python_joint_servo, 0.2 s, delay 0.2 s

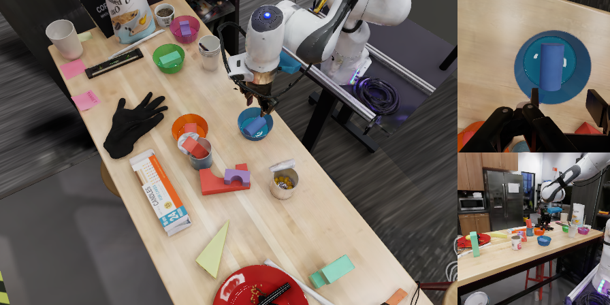R joints 24 -9 -24 -136 -4 129 1, 480 -4 135, 0 0 -100, -2 100 0, 54. Camera 934 366 976, -31 -33 -89, -74 68 0
arm.servo_j([0.422, -0.155, -0.426, -2.381, -0.077, 2.259, 0.015])
arm.gripper.move(0.054)

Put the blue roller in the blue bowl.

arm.servo_j([0.422, -0.143, -0.427, -2.371, -0.077, 2.254, 0.018])
arm.gripper.move(0.053)
